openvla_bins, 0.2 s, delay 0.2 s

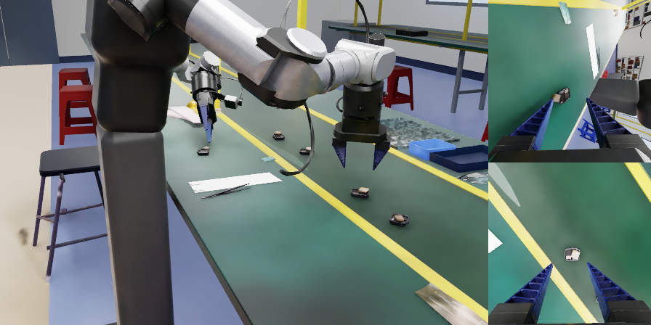R 287 5 1199, 10 76 64, 97 8 -24, 70. L -115 -92 1548, 16 84 -52, -8 -52 -85, 69. Camera 501, 0 -94 -34

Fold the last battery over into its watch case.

128 128 128 128 128 128 173 128 132 127 127 128 127 173
